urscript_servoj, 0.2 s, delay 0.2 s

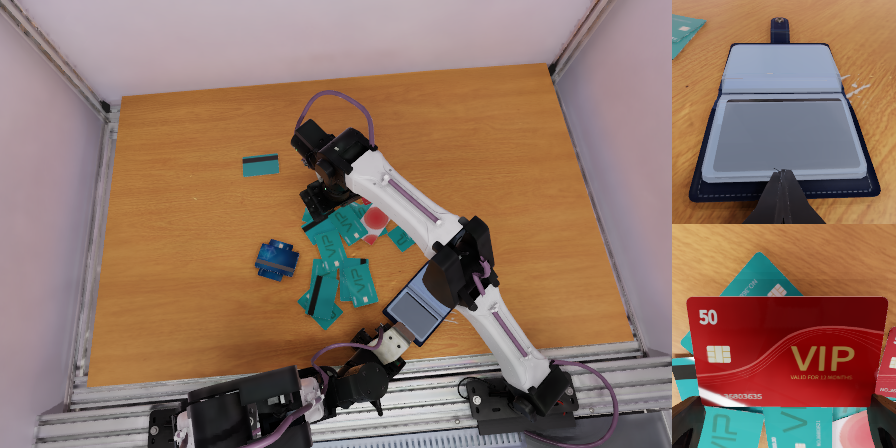R joints 38 148 144 -78 1 13, 415 18 59, 11 6 -99, 42 -91 -1, 84. L joints -80 115 30 58 -27 -14, 142 -88 16, 57 -70 -42, -77 -63 1, 0. Camera 68 32 864, 34 -1 -94, -9 -100 -2
servoj([0.6652, 2.5843, 2.5072, -1.3618, 0.0242, 0.2284]) # right
rq_move(25) # right
servoj([-1.4046, 2.0134, 0.5172, 1.0101, -0.4692, -0.2425]) # left
rq_move(255) # left

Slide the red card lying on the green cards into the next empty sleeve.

servoj([0.6766, 2.3916, 2.2166, -1.2986, 0.0315, 0.3581]) # right
rq_move(34) # right
servoj([-1.3955, 2.0336, 0.5244, 0.9851, -0.4484, -0.2440]) # left
